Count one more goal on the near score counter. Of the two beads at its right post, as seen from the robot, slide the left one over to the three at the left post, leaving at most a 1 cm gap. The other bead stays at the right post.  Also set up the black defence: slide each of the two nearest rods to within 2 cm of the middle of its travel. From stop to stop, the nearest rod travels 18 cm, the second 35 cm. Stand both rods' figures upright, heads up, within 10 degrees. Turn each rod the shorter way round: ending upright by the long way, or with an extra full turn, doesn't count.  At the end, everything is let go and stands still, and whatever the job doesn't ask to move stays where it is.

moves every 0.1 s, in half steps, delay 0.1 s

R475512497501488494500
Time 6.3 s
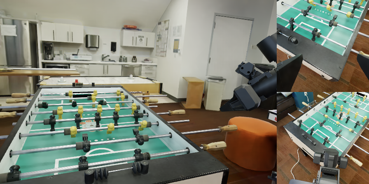C513 R568539381443563553565495576087

R451524496504476486500
R423538492506464481495
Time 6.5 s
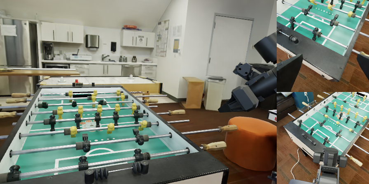C513 R565541381443565550562493579086

R407544491507458479495
R396554488508452477493
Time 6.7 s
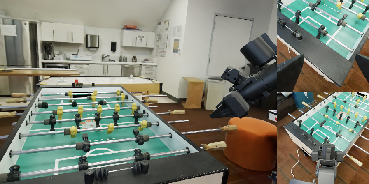C513 R558545380441568544550488586081

R392560486509448475494
R391562484511448476492
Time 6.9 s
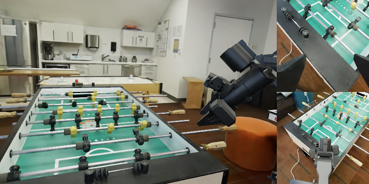C513 R547551379440572535533482593075

R395562484512450479494
R404560483512454483493
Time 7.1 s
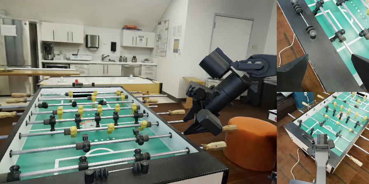C513 R537557378440576526514477596067

R413560483511456485494
R424556483510462487493
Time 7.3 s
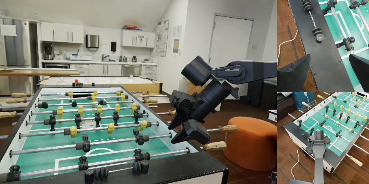C513 R528564377441579519496474596061

R431550487509466489494
R444542488508472493494
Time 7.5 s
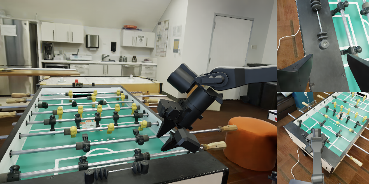C513 R521569375442581514482471594054

R452538489507474494493
R464534493506484496500
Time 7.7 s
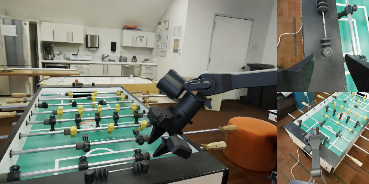C513 R516574374443582510473470591047

R471530496503490499500
R485518500
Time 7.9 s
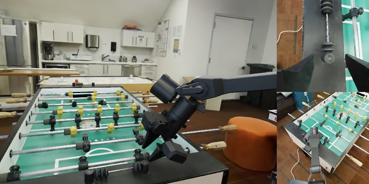C513 R512577374444582508467469589047

R493506501
hold
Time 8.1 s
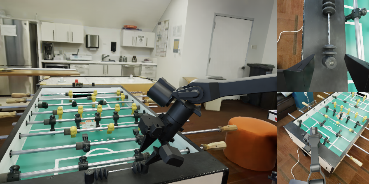C513 R511579373444582507466469589046

hold
hold
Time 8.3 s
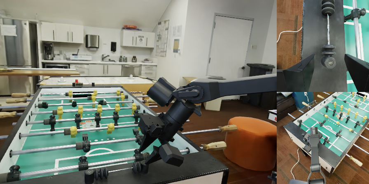C513 R511579374444582508466469589046

R487520501
R472538503
R468544503
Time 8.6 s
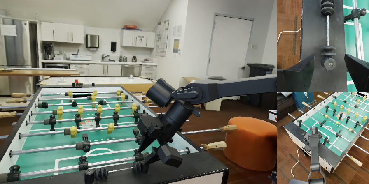C513 R510581374444582507466469589046

R470542504
R478530505
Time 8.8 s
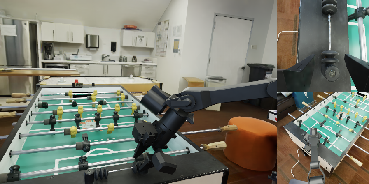C513 R506586374444582507466469589046

R483522503
R492512503502500501488
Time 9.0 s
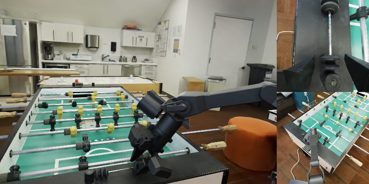C513 R504589374444582507466469589046

R495504502502500501488
R499500502500500500491
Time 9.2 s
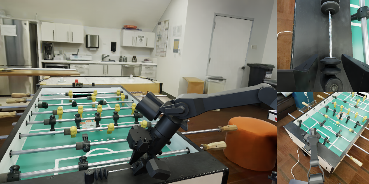C513 R504590374443582508466468588035

R500500500500500500495
hold
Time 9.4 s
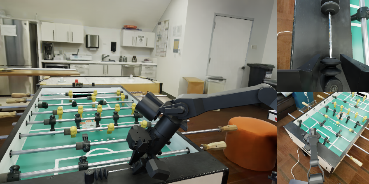C513 R503590374444582508466468588030

hold
hold
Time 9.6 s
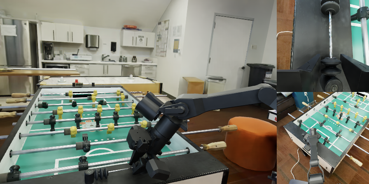C513 R503590374443582508466468588030

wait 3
R483498494498500504500
R466498487496498509500
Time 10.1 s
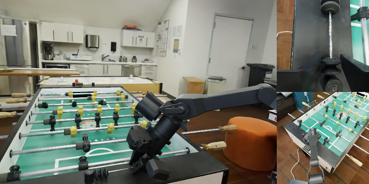C513 R503590374443582507466468588030

R451496482494496513500
R444496479495494515500
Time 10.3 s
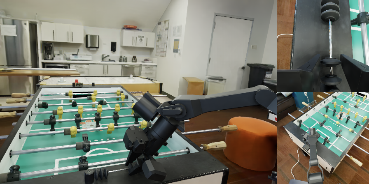C513 R499590373440580506466468588030

R445496480495496515500
R452498480494496513500
